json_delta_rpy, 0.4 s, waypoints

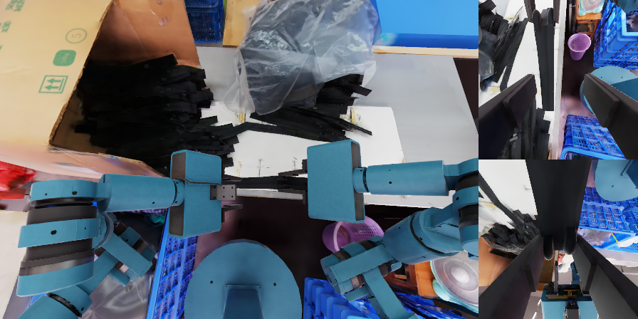R 467 -85 173, 10 66 -75, -99 1 -13, 30. L 439 30 180, 13 -59 -79, -99 -4 -13, 53. Camera 376 11 633, 30 3 -95, 3 -100 -2

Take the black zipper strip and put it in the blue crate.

{"right": {"position": {"x": -20.6, "y": 14.1, "z": 17.2}, "rotation": {"roll": 2.8, "pitch": -1.3, "yaw": 1.0}, "grip": 0.00}, "left": {"position": {"x": 7.4, "y": -3.9, "z": 14.2}, "rotation": {"roll": -4.1, "pitch": -1.1, "yaw": -2.9}, "grip": 0.72}}
